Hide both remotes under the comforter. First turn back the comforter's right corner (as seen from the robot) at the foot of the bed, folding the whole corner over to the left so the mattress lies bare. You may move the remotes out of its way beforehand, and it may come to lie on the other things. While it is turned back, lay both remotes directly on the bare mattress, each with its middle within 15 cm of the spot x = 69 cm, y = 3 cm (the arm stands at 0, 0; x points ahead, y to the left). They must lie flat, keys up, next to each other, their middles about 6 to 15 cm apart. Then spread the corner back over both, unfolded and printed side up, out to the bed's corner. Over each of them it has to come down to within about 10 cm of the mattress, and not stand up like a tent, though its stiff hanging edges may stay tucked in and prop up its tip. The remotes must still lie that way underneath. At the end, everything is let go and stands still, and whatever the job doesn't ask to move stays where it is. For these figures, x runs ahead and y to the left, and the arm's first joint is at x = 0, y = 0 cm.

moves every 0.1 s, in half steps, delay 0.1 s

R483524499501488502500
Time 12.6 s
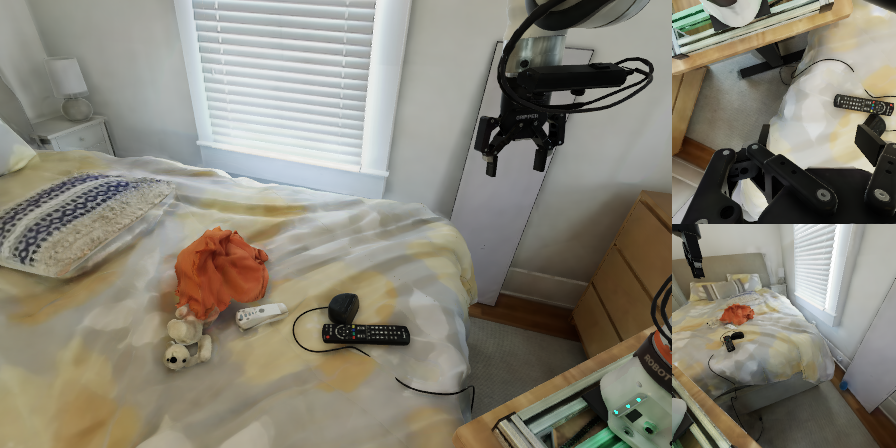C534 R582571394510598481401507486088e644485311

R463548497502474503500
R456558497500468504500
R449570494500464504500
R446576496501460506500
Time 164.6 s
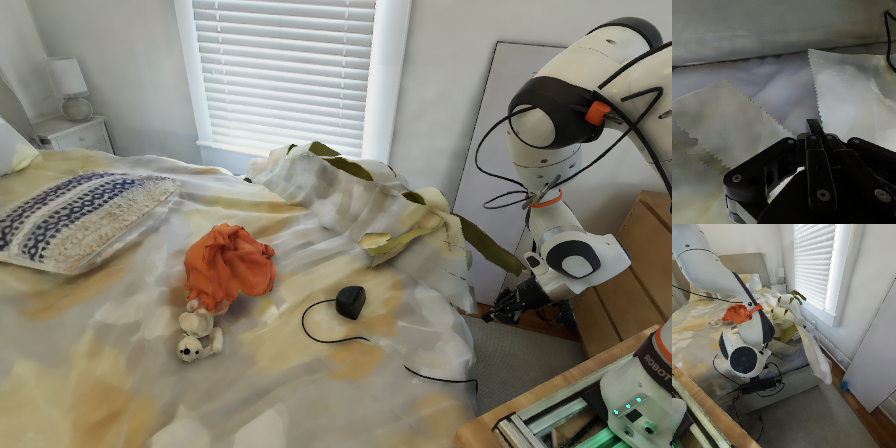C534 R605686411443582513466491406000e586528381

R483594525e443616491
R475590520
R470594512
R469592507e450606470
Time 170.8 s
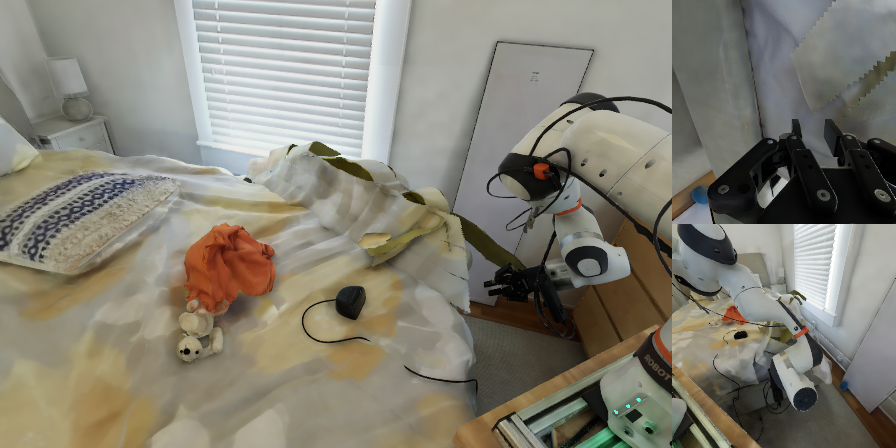C534 R622693451426560531447420527032e602559403

R486510553467530516500
R478520547478520509500
R471528537484512505500
R470530528488508503500
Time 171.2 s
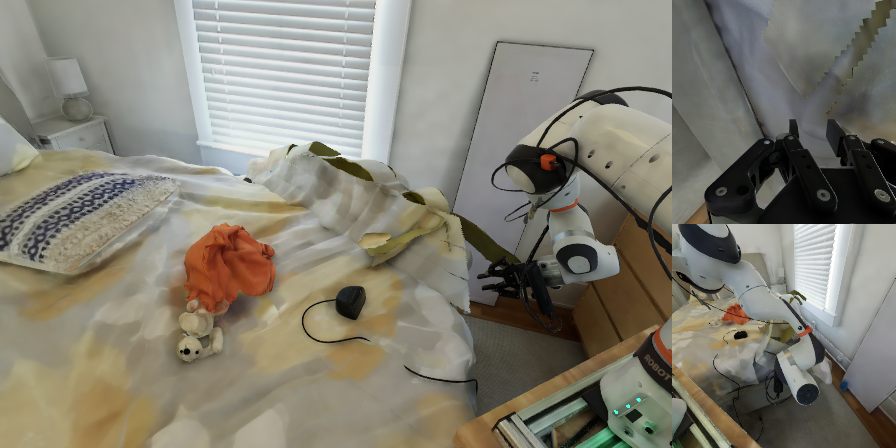C534 R620694458426558534458420543036e606557405

R476530522490506499500
R489526516490504499500
R494526513492504498500
R496526512492504498500
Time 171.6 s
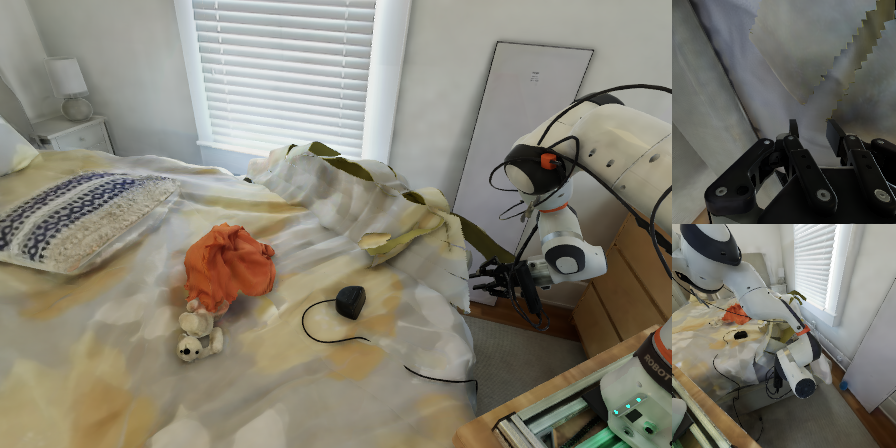C534 R615696460425557534459420544036e606558405

R496528512492504498500
R495530510492504498500
R495530510492504498500
R495530510492504498500
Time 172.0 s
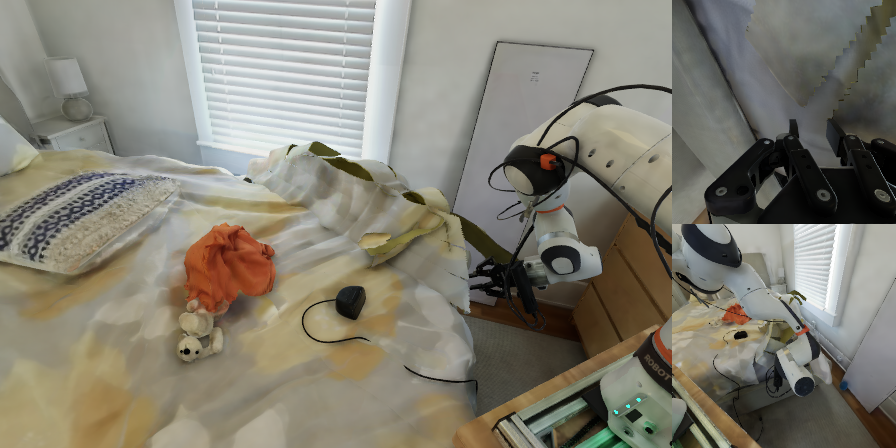C534 R613697461425557534459420544036e605558405

R498526508492504498500
R503522508492502498500
R506520506492502498500
R508518505492504498500
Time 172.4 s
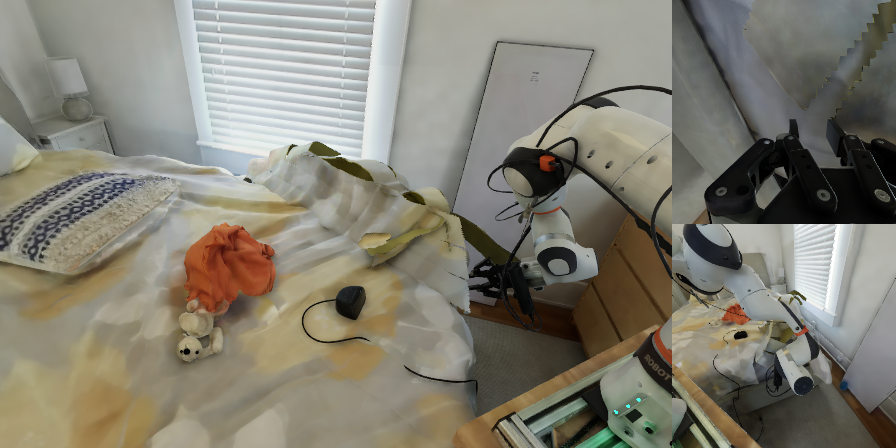C534 R611698462425557534460420544036e605559405

R509518504492504498500
R509518504492504498500
R507516503492502498500
R504512502
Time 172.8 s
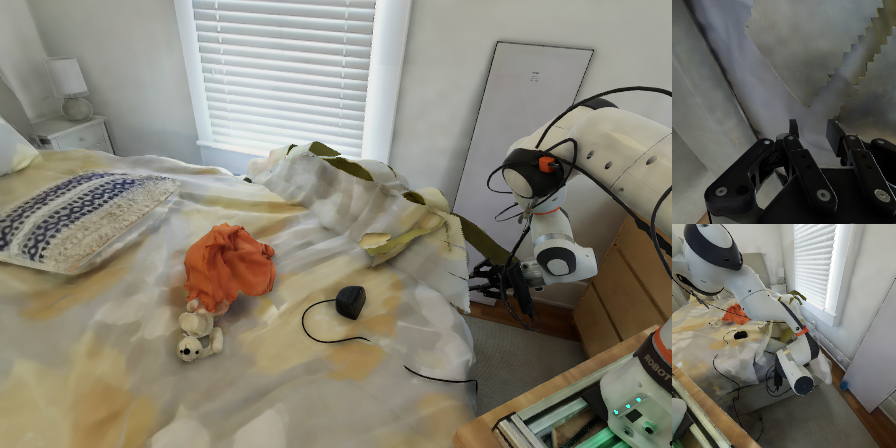C534 R612699462426558534460421547036e605560405

R503506501
hold
hold
R501498497
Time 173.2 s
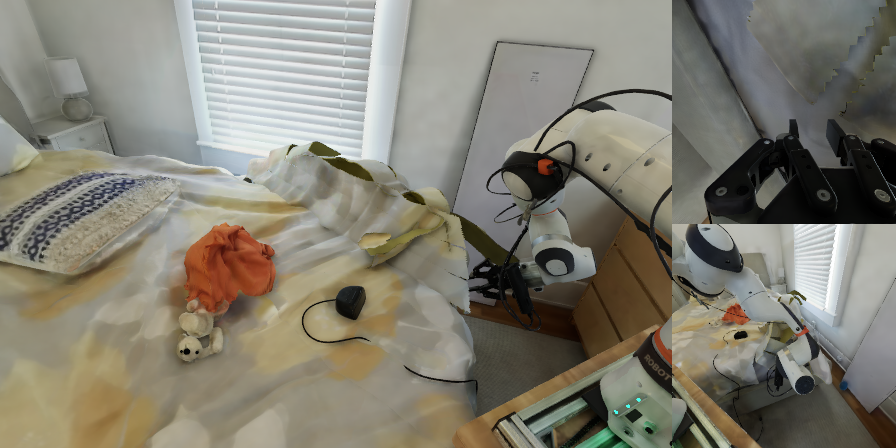C534 R612701463427559534460422548036e605561405

R500498496
R498496497
R499496498
R497496499
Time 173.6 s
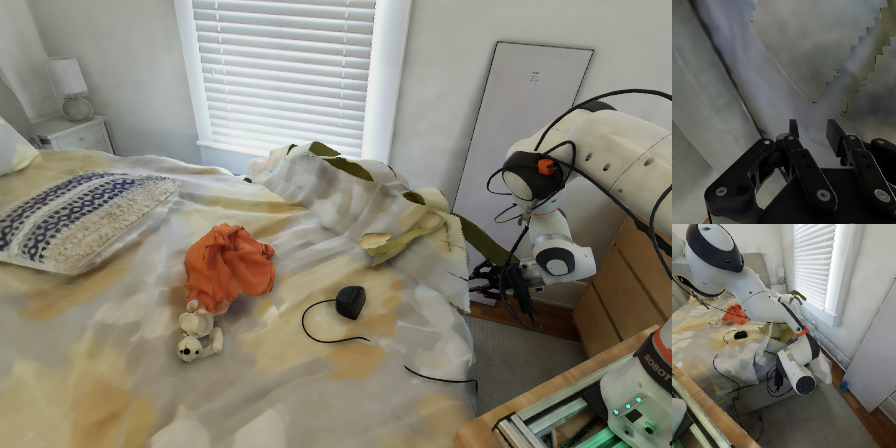C534 R613701463426559533459423548036e605561405

R498496501
R498496501
R498496501
R487504499
R475512494
R469512489
R469510484
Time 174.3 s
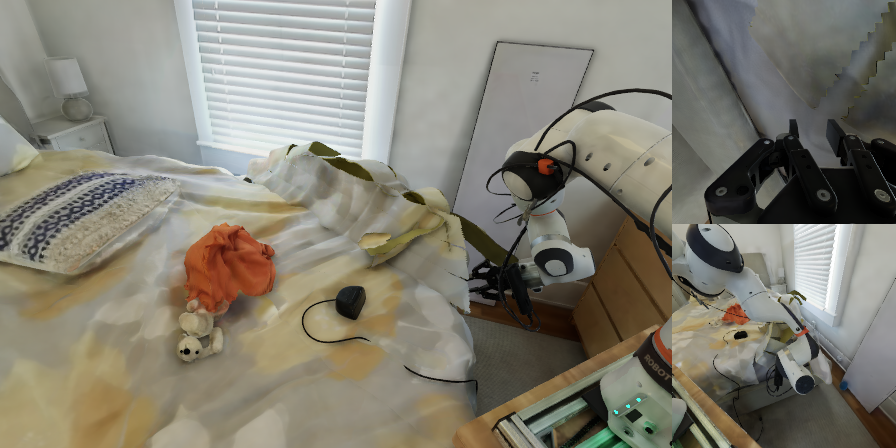C534 R611702462426559532459423549036e605561405

R473502479
R478496476
R480490472505502497500
R483486468507504496500
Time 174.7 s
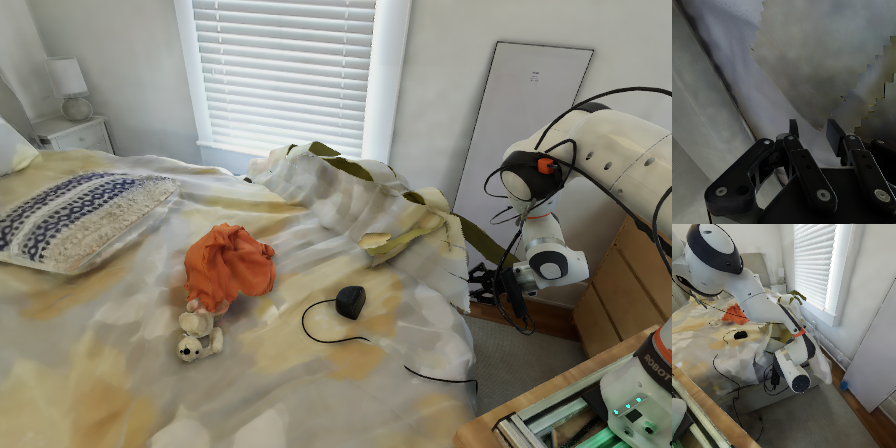C534 R606703459425559530460423550036e604561405

R486486471507504496500
R487488472507504496500
R487488472507502496500
R485490465505502497500
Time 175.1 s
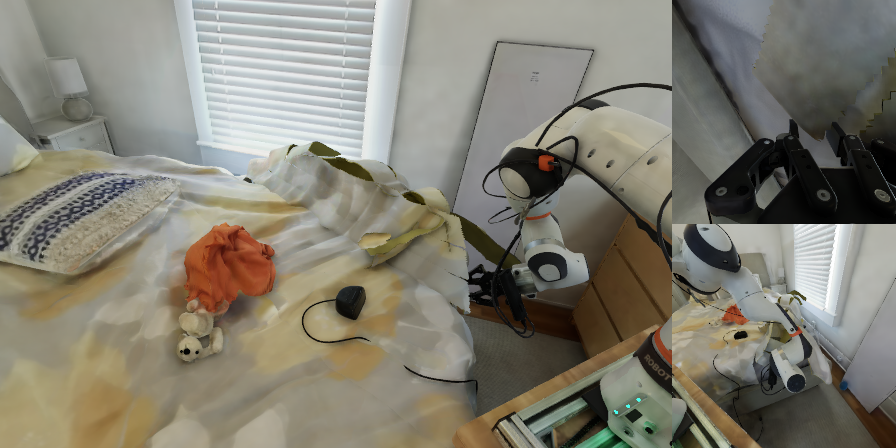C534 R605702457426559531460423550036e603560404

R482490460
R479490454e484476489
R476490454e484476489
R473488449
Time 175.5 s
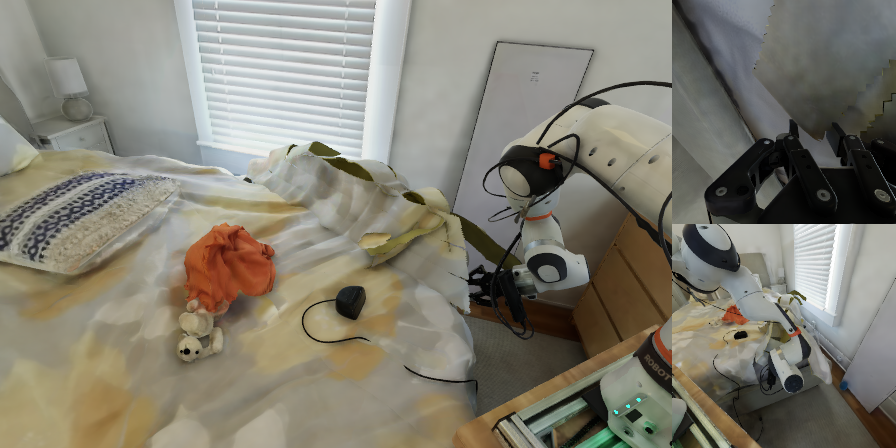C534 R605703457427560533460423550036e602559404

R469488444
R470488441
R471488443
R472486444
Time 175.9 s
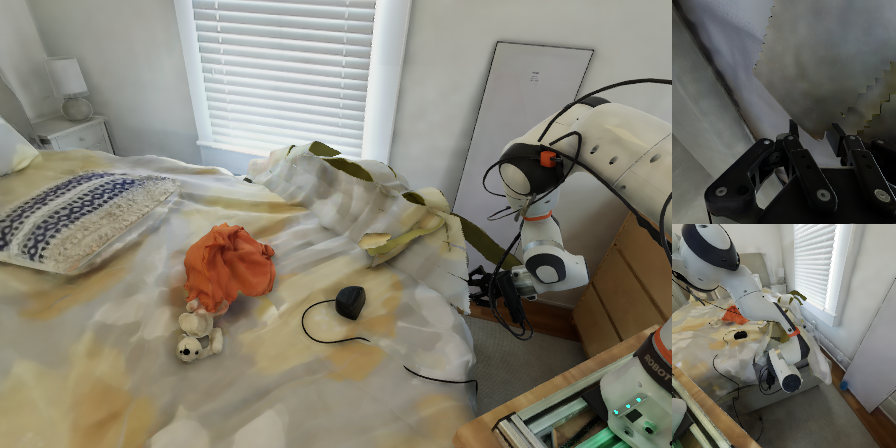C534 R605703456428560534460423550036e602558403

R474486448
R473486449501494502500
R473486449501494502500
R473486449501494502500
R473486449501494502500
R473486449501494502500
R473486449
R473486449
R473486449
R473486449
R473486449
R500500500500500500500
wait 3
R494496487
R488494477
R484490470
R485490469
R481488462
R478486457
R475486452
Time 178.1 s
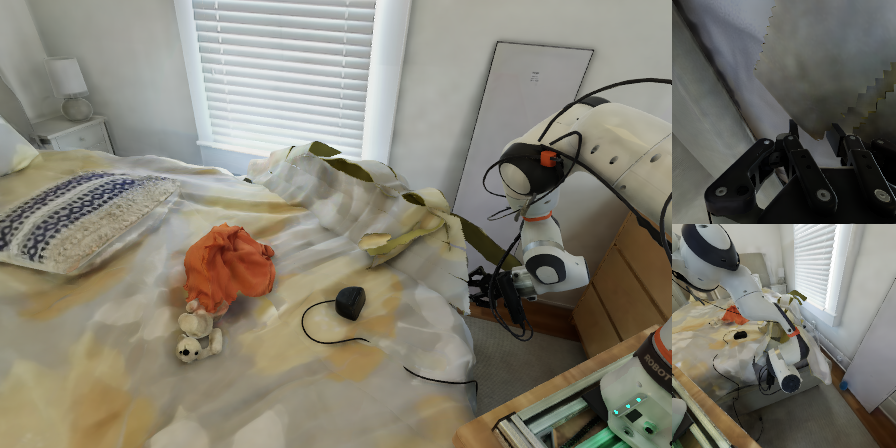C534 R605703456428560535460423549036e602558403

R472484447
R468482442
R466480439
R466480439
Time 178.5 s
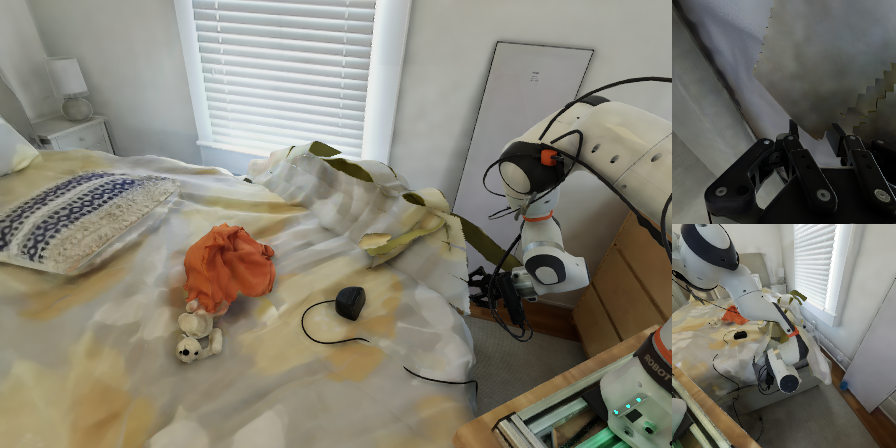C534 R605703455429560536460423550036e602557403

R466480441
R466480446
R467480447
R467482447
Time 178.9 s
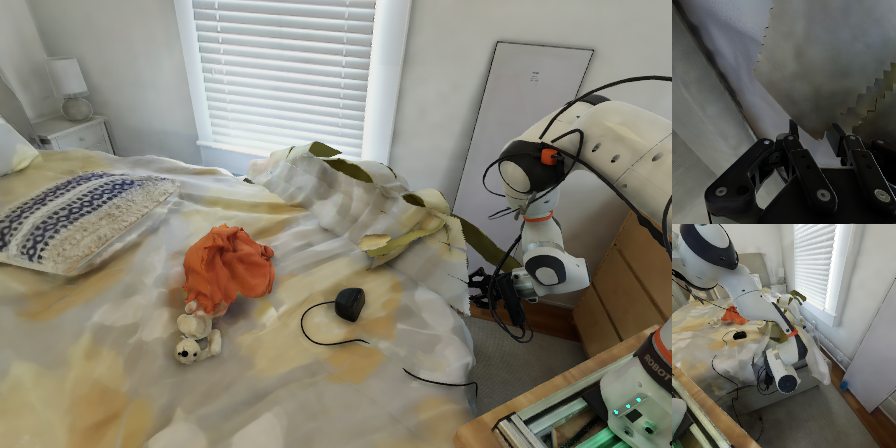C534 R605703455429561536460423550036e601557403

R467482447
R467482447
R468482449
R468480449
R468482449
R468482449
R468482449
R468482449
R500500500500500500500
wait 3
R489496483
R484494470
R477490460
R476490458
R472488451
R468486445
R466484439
R463482433
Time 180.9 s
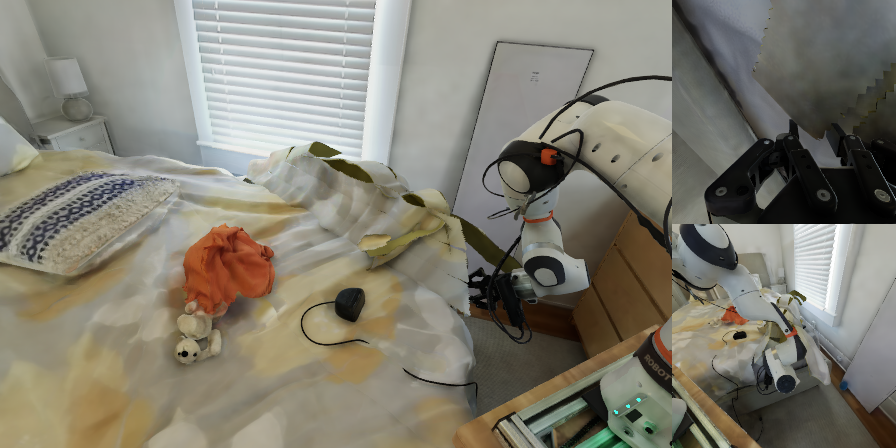C534 R604703454430561538461423551036e601557403

R461480430
R458478429
R458476429
R461476434
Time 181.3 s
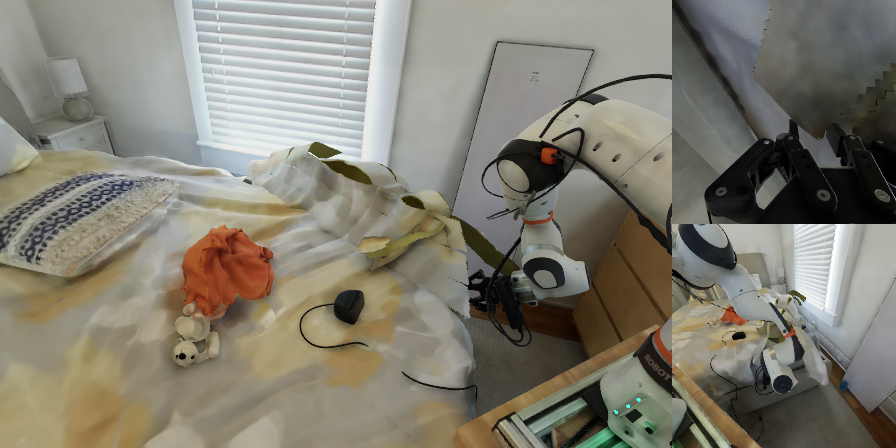C534 R603703452431561538461424551036e600556402

R465476440
R468478445
R467478447
R468478449
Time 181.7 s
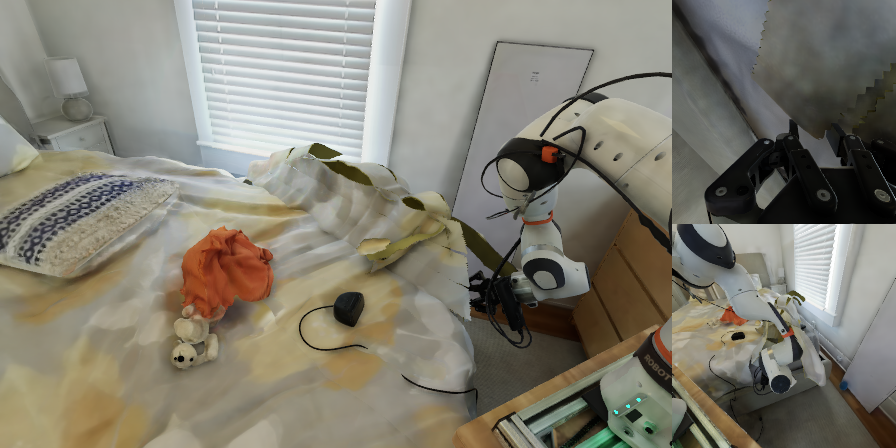C534 R603703451431561538460424551036e599556402

R468478449
R468478449
R468478449
R468478449
R468480449
R470480448
R470480448
R470480448
R470480448
R500500500500500500500
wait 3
R523484495
R547466492
R563446487502498499500
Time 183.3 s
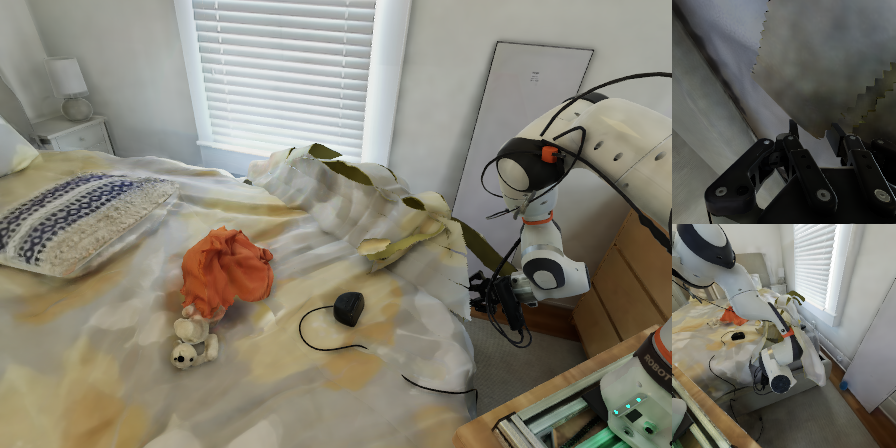C534 R603703451431562537460424551036e600555402

R569426485504498500500
R550408485516490495506
R529396486529482489506
R511388484537474484509e495402473
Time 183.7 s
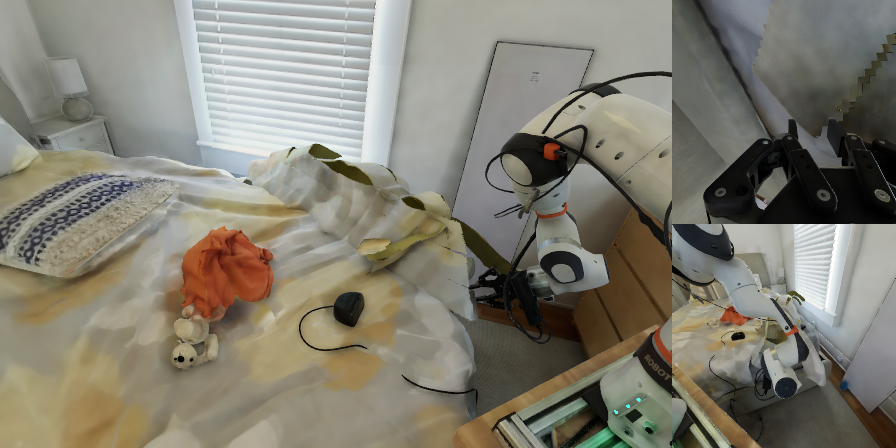C534 R613696450432563537456424549040e601551402

R498386478539468480505e486396462
R490386473541466479508
R488386470542466476505
R486388466542466476508
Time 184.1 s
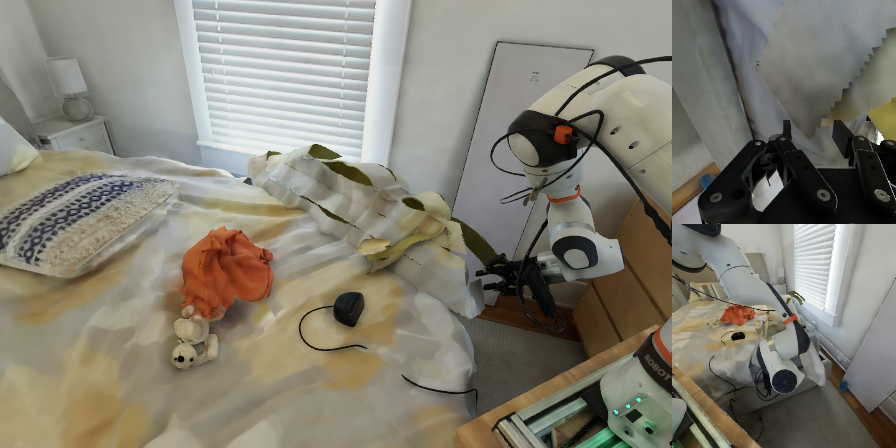C534 R615683450432563538443422527050e600540398

R487388468542466476505
R487390472542466476508
R485392476545466477505e501394433
R480390479545466477509e508390426
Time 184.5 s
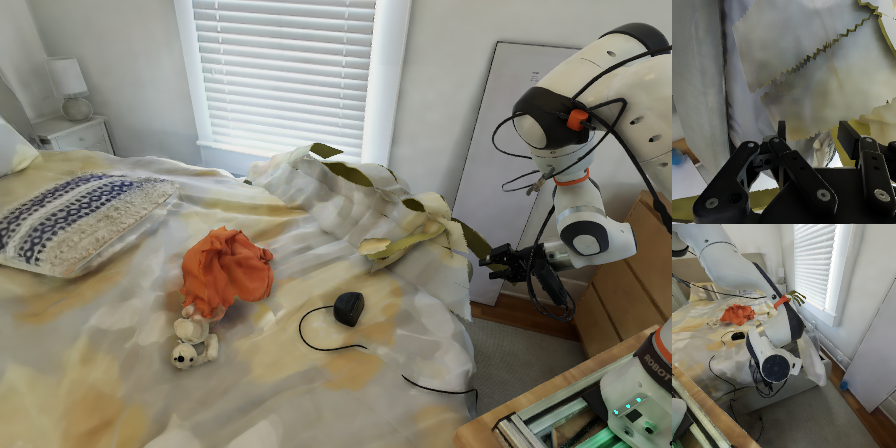C534 R613669446433563538432427502060e595529390

R476388480543468475505
R468384480543468475508
R460384478543468475505
R452386476545466477510
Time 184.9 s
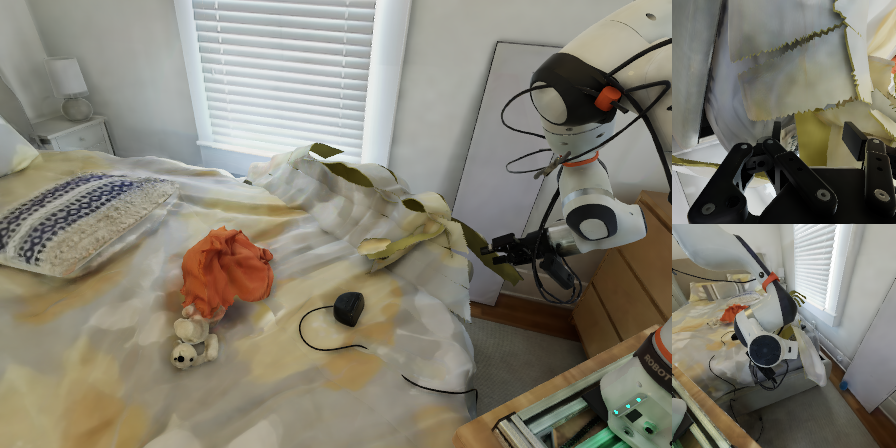C534 R610656445434564539426437477070e595516380

R450388477545466477505e558380388
R450388477546468479510e579382389
R451388479544468480505
R450386477545468481508
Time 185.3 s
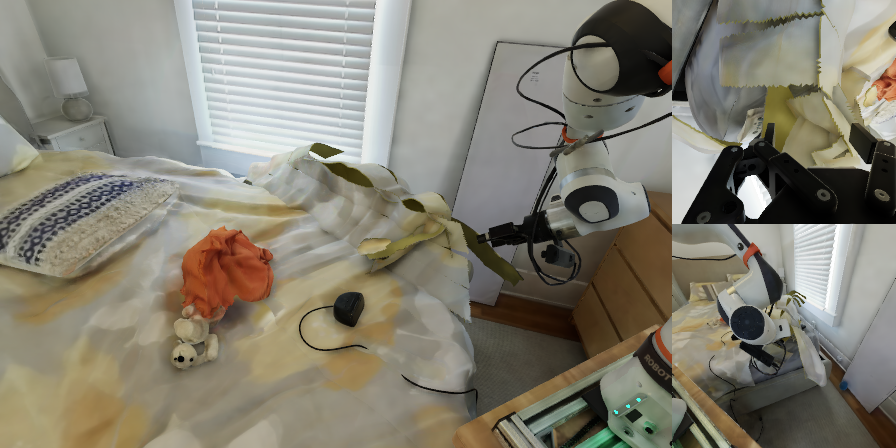C534 R603642443436565541424454453081e598503365

R449388475543466482505
R460418478531476490500
R473450479520486497500e625444466
R487476482511492503500e592468492
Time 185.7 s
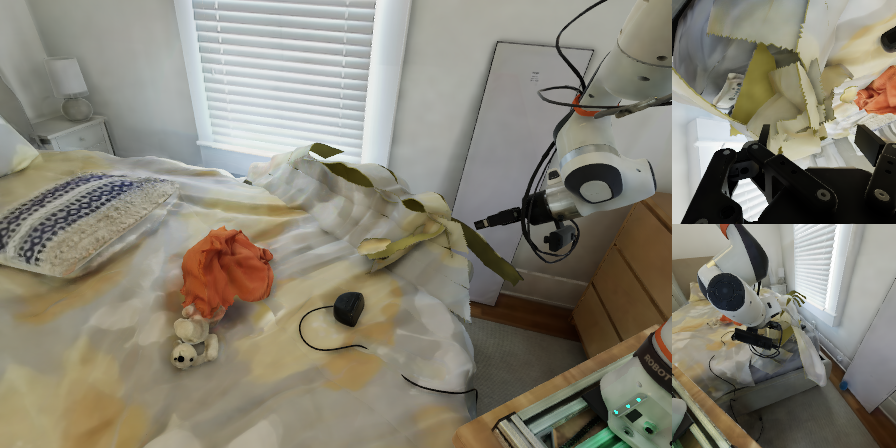C534 R597628442437564543428472437088e610491351

R496486490508494502500
R499488498508496502500
R498490501507496500500
R499492503506498501500
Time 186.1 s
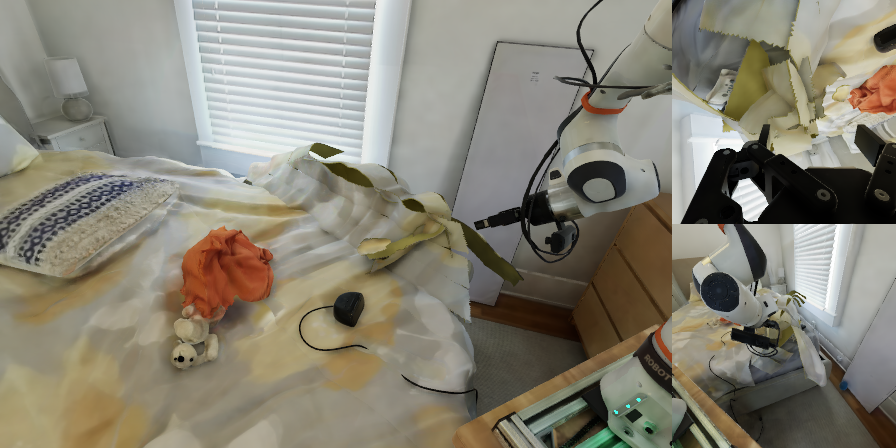C534 R596627440435563543430472435088e618488350

R498494501
hold
hold
hold
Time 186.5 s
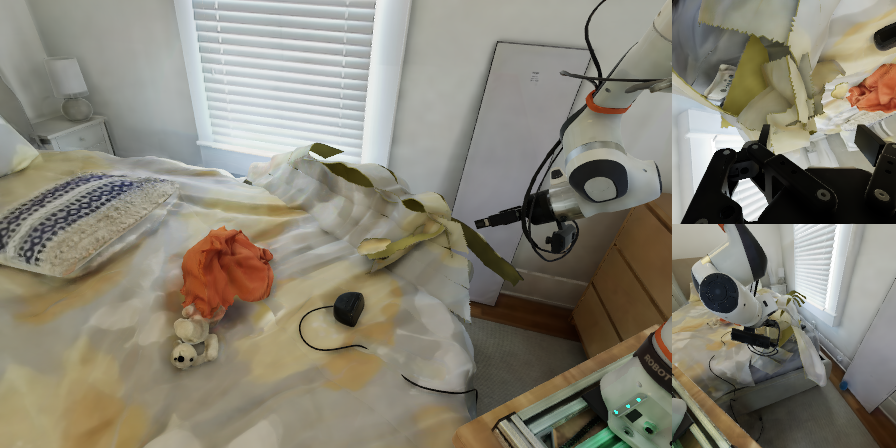C534 R596626440435562544430473434088e620487351

hold
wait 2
R497526507508502495495
R490548511519502493495
R483570515527502490492
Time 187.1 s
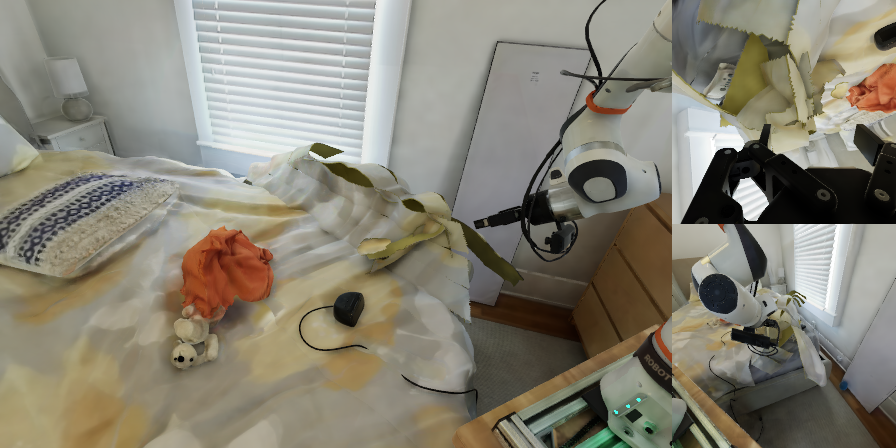C534 R595626441435560545430475433084e619488351

R486590516529502486500
R499578513519502486500
R499572517511502488500
R494560525506502494500
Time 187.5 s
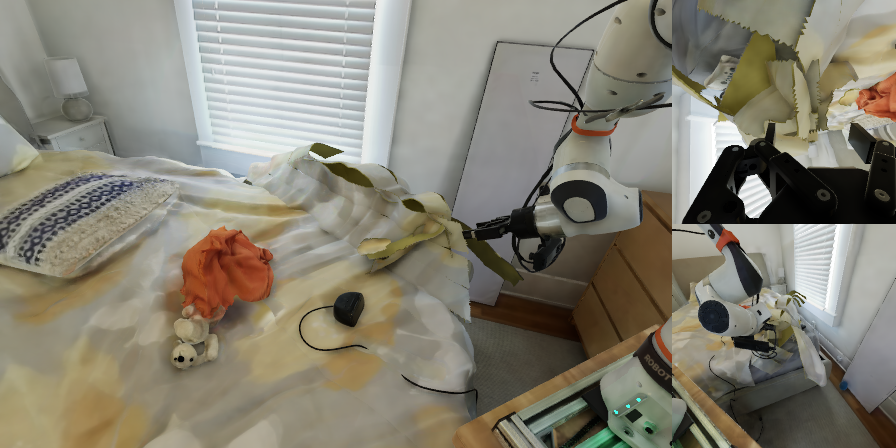C534 R591634441437557553429486431078e603494354

R496542528
R493536530
R491534531
R487532529
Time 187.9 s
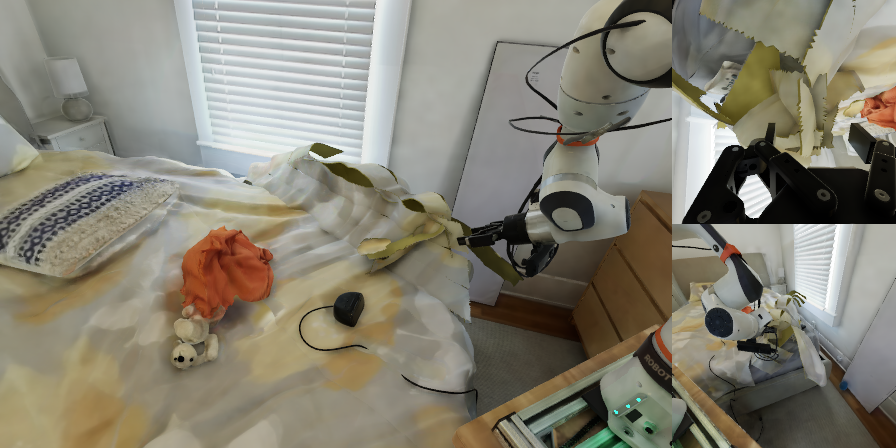C534 R589639444438557554429489430078e595500356

R490528522e476530527
R493528519e478528525
R494528518
R496528519
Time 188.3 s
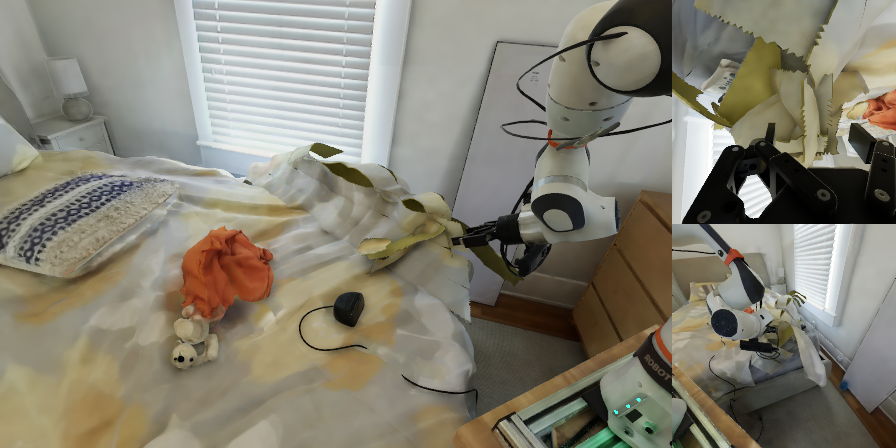C534 R587641446438557554429490430078e592503358

R494528518
R494530518
R497530514
R500528512
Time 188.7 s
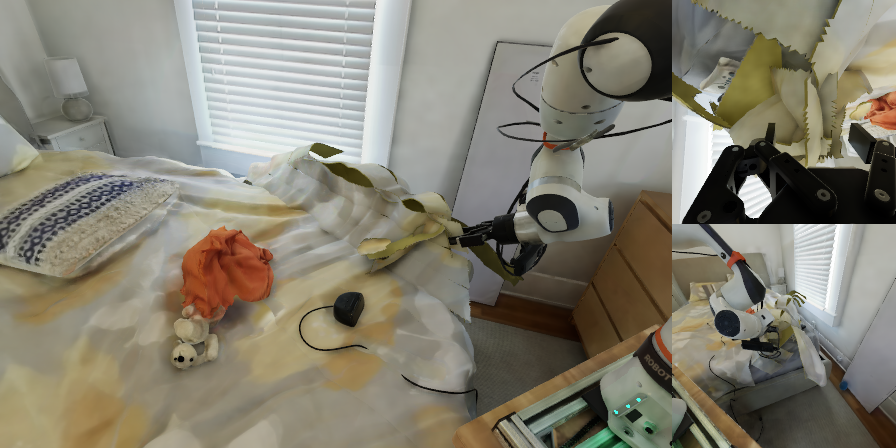C534 R585642448438557554429491430078e591504359

R503524508
R504522507498506504500
R505520508498506504500
R504520507498506504500
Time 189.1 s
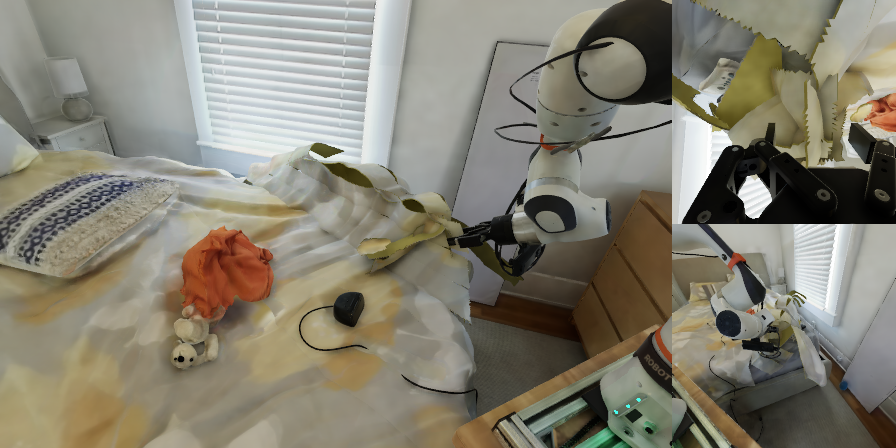C534 R585643448439557554429491430078e590505359

R504518507
R504514507
R503508508
R503504508
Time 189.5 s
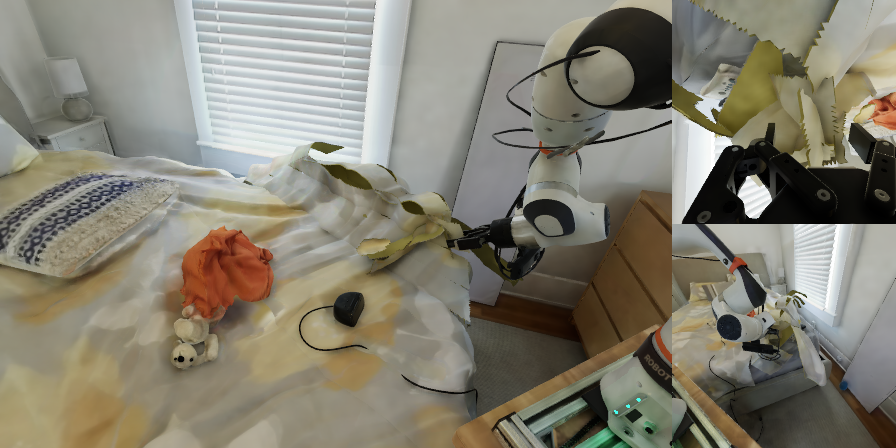C534 R585645448438557555428489431078e589507361

R503500508
R503498508
R504498507
R504498507
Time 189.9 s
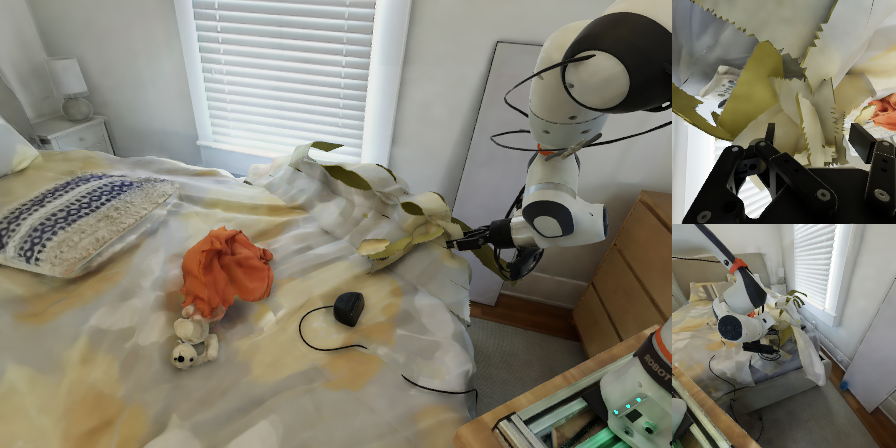C534 R585646448438557555428488431078e588507361

R506496506
R508496505
R507496503
R507496503
R507496503
R507496503
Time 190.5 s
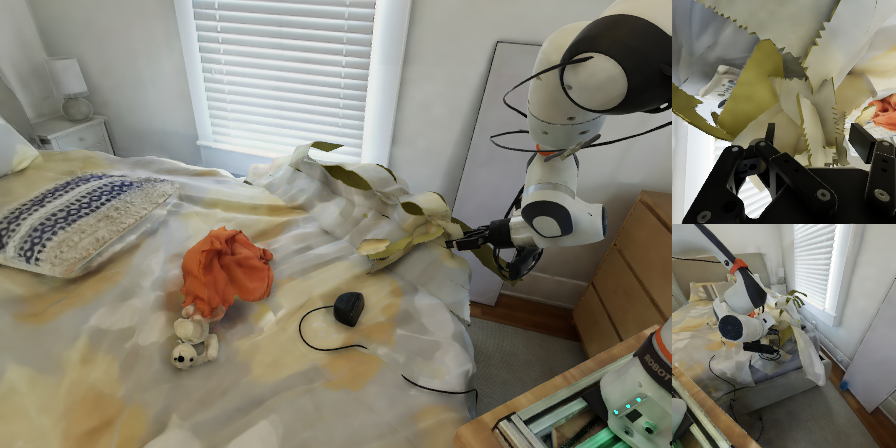C534 R584646449438557555428489431078e588508361

R500496500500500500485
R495494496500500500485
R491494494501500497475
R493492497501502497485
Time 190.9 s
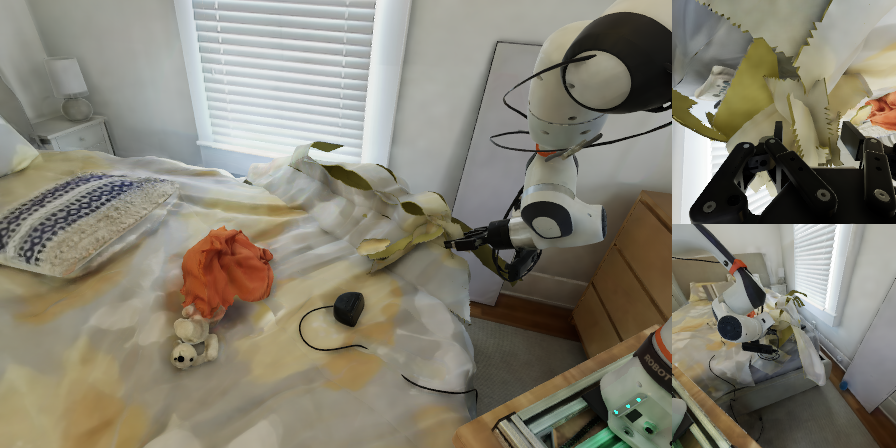C534 R583646447438556554429488431064e588507361

R491492494501502497473
R493492497502504496483
R494492499502504496486
R496492500502504496480e516484495
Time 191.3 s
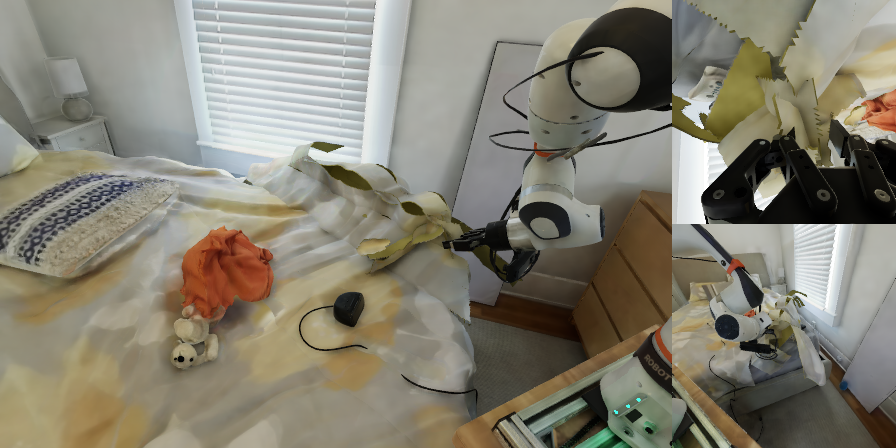C534 R581646445437557553429487430039e588507359

R496492500503504498486e518484498
R497490502503502498490
R499492506503502498472
R499492506503502498473
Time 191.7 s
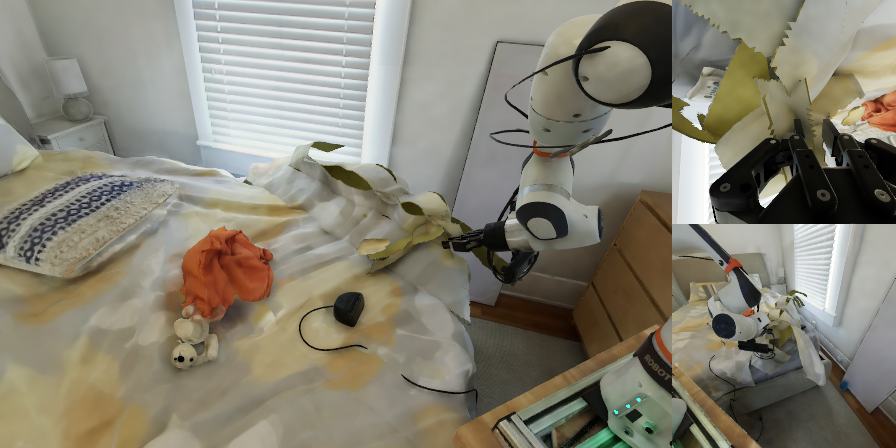C534 R580646445438557554429488431027e589506358

R499492506503502498474
R499492506
R499492506
R499492506
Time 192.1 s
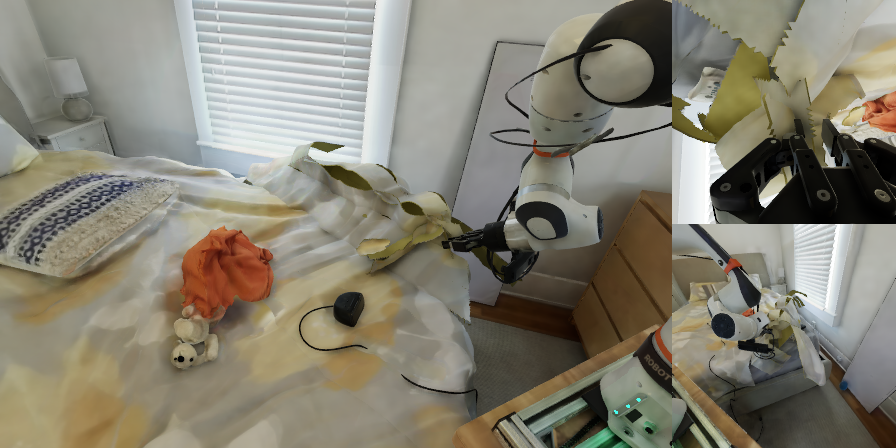C534 R580645445439557554428488431026e589505358

R499492506
R499492506
R499492506
R499492506
R499492506
R499492506
R499492506
R499492506
R499492506
R499492506
R499492506
R499492506
R499492506
R499492506
R499492506
R499492506
R490482495497500507490
R479476485491500513490
R478474483490500514490
R471472476481498522490
R465470470476496529490
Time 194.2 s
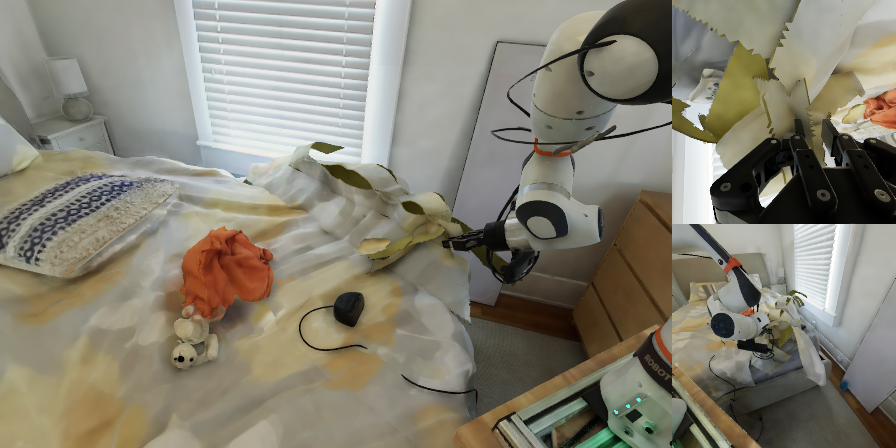C534 R580645444438557554427485433026e590504358

R464472468479496527490
R461474468475494532490
R460478466469494538490
R460482466464492544490
